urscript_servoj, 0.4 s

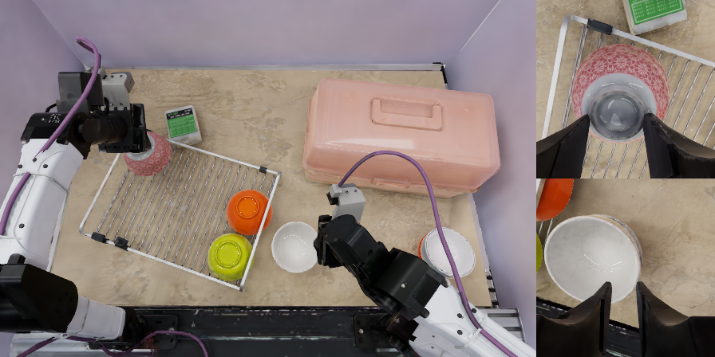R joints 47 59 45 -39 13 36, 189 -126 144, 55 28 -79, 17 -96 -22, 23. L joints 0 99 90 -49 3 -1, 410 296 182, 50 -5 -87, -2 -100 5, 50. Camera 79 -16 847, 34 1 -94, 0 -100 -1
servoj([0.8252, 1.0244, 0.7891, -0.6850, 0.2258, 0.6358]) # right
rq_move(189) # right
servoj([0.0052, 1.7288, 1.5678, -0.8636, 0.0547, -0.0088]) # left
rq_move(110) # left

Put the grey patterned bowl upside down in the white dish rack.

servoj([0.8431, 1.0533, 0.7479, -0.6743, 0.2825, 0.6789]) # right
rq_move(186) # right
servoj([-0.0054, 1.7285, 1.5515, -0.8500, 0.0052, -0.0027]) # left
rq_move(155) # left
